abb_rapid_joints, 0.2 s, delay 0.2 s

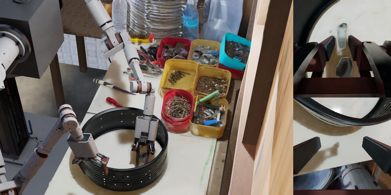R joints 131 -50 -102 -118 55 125 -55, 389 -400 144, 26 1 -97, 97 -1 26, 78. L joints -135 -115 155 -48 -46 63 30, 518 -231 34, 0 -51 -86, -100 0 0, 29. Camera 833 -1424 1559, -17 71 -68, 97 24 0
T_ROB_R: MoveAbsJ [130.6,-49.8,-102.4,-117.9,55.1,125.4,-55.5], vmax, fine, tool0;
T_ROB_R: g_MoveTo 77.7;
T_ROB_L: MoveAbsJ [-134.6,-115.3,154.6,-47.8,-45.5,62.6,30.3], vmax, fine, tool0;
T_ROB_L: g_MoveTo 28.6;

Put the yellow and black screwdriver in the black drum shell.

T_ROB_L: MoveAbsJ [-135.1,-114.4,154.8,-50.6,-45.4,64.4,28.6], vmax, fine, tool0;
T_ROB_L: g_MoveTo 30.3;
